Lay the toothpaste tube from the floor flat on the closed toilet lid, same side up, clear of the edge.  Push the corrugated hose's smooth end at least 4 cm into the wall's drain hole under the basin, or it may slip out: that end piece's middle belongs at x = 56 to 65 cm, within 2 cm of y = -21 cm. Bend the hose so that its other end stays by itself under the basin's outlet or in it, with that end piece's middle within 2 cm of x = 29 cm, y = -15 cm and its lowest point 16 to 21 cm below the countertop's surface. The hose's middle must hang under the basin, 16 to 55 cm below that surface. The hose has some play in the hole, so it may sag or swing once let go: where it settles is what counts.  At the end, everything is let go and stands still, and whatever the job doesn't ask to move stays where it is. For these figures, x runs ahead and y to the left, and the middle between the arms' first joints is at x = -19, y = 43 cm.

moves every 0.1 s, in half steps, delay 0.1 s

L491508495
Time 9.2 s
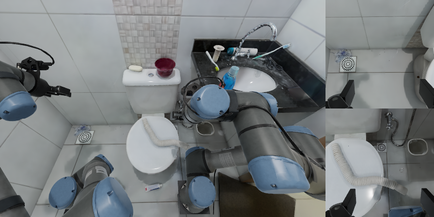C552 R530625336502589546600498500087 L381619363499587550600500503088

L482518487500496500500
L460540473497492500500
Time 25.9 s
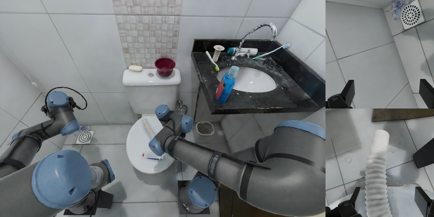C552 R535704342537592487469499405074 L344670361439577519570564468088

R522500509503502505500 L622420499522538536500
L599432489520530526500
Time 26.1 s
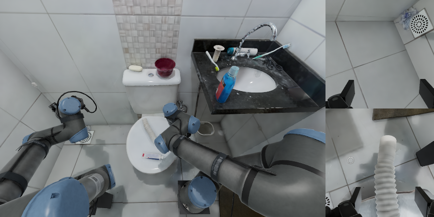C552 R539704344534593488467500406074 L356662362433567532557574464088

L581444487517526520500
L542470492509514511500
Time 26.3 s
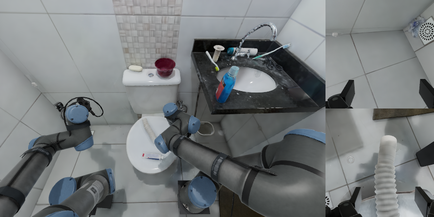C552 R539704344534593488468500405074 L365656361432559543547581464088

L518486498504506504500
hold
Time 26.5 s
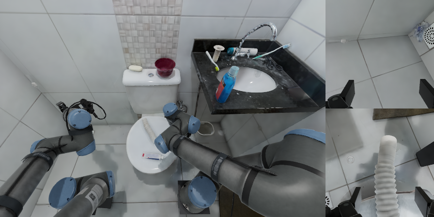C552 R539704344534593488468500405074 L369654361432556547543583465088

hold
hold
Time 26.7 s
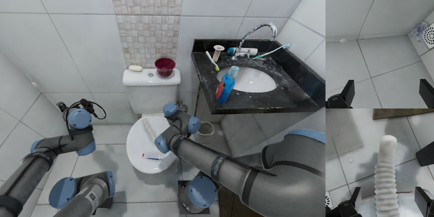C552 R539704344534593488468500405074 L369654361432556547543583465088

hold
R504512498
R508526497
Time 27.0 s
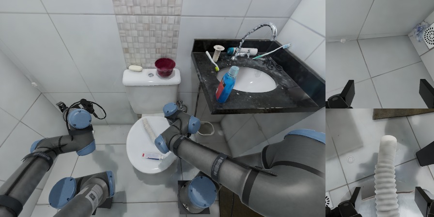C552 R539704344534594489468500405074 L369654361432556547543583465088

R519550493
R526566491
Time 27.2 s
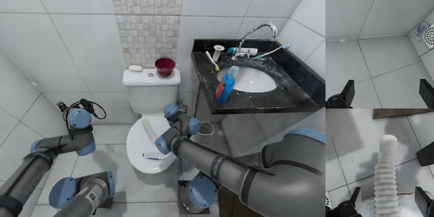C552 R540707343533594489468500405074 L369654361432556547543583465088

R528570490
R524562492
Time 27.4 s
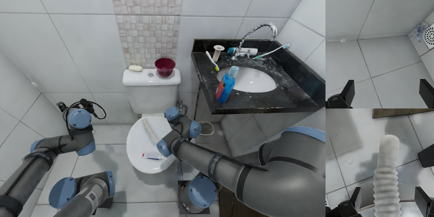C552 R542713343533594489468500405074 L369653361432556547543583465088

R518550495
R517542496
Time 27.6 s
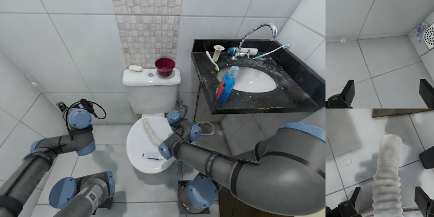C552 R544718342533594489468500405074 L369653361432556547543583465088

R510524498499500499460
R504510498499500499460
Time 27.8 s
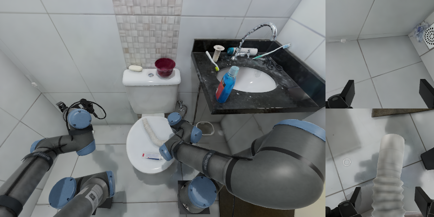C552 R546722341533594488468500405074 L369653361432556547543583465088

R500500500500500500460
R500498500500500500460
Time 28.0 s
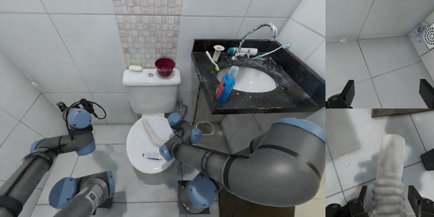C552 R546723341534593488467500405050 L369653361432556547543583465088

R500498500500500500460
R500498500500500500460
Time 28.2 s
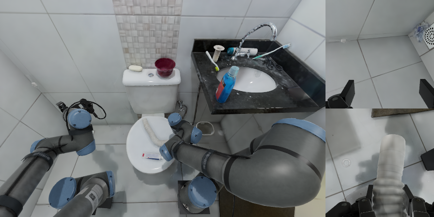C552 R546722341534593488467500405041 L369653361432556547543583465088

R500500500500500500460
hold
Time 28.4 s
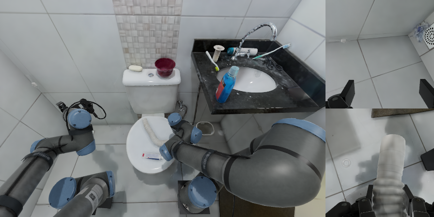C552 R546722341534593488467500405041 L369653361432556547543583465088

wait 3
R500492497 L512492495503504503490
R500484497 L524484492506508505490
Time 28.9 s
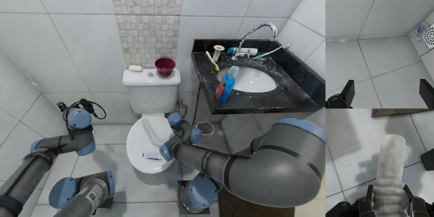C552 R546722341534593488467500405041 L369653361432556548543583465088

R498464496 L554466481510516509490
R497450497499496499490 L574454475516522512500
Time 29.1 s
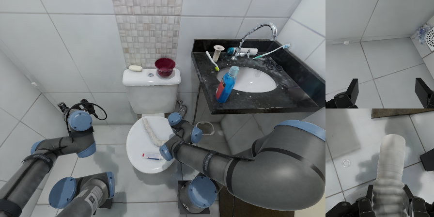C552 R546721341534593488467500405041 L372651360432553551541585466078

R490434505492486500490 L607434461523534513500
R485428514486478501490 L623426455526540515500
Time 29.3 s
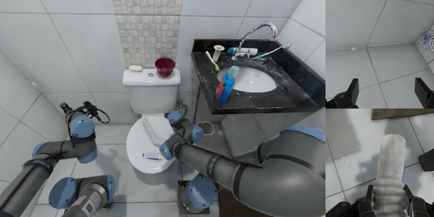C552 R546716341534593488469499405041 L379646357435547559535588468078

R480426528478466504490 L637424445526546515500
R478426537473458506490 L637430443525546514500
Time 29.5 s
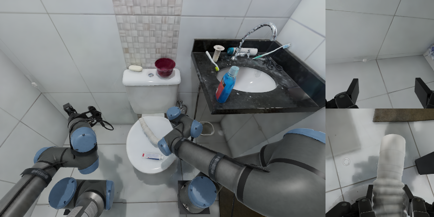C552 R544709342535593486477494403041 L391639353442538572526592472078

R478426545469450510490 L639438434522550511500
R481424548468450512490 L642444431519552509500
